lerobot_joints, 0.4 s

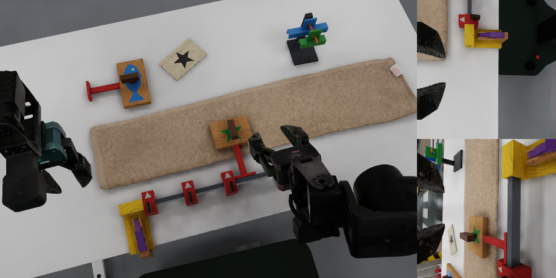R joints -41 -58 79 -133 96 -6 73, 417 -138 122, 75 1 -66, -2 100 -1, 50. L joints -84 51 -96 -78 -5 -62 -82, 388 271 142, -24 0 -97, -3 100 0, 41. Camera 170 50 856, 33 -8 -94, -23 -97 0
{"right_j1.pos": -40.8, "right_j2.pos": -57.7, "right_j3.pos": 78.7, "right_j4.pos": -132.5, "right_j5.pos": 96.3, "right_j6.pos": -5.6, "right_j7.pos": 73.0, "right_grip.pos": 52, "left_j1.pos": -84.2, "left_j2.pos": 51.1, "left_j3.pos": -95.9, "left_j4.pos": -77.7, "left_j5.pos": -4.5, "left_j6.pos": -62.1, "left_j7.pos": -81.9, "left_grip.pos": 43}

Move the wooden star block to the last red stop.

{"right_j1.pos": -41.4, "right_j2.pos": -60.4, "right_j3.pos": 78.0, "right_j4.pos": -134.0, "right_j5.pos": 95.1, "right_j6.pos": -5.8, "right_j7.pos": 71.9, "right_grip.pos": 52, "left_j1.pos": -84.2, "left_j2.pos": 51.1, "left_j3.pos": -95.9, "left_j4.pos": -77.7, "left_j5.pos": -4.5, "left_j6.pos": -62.1, "left_j7.pos": -81.9, "left_grip.pos": 44}
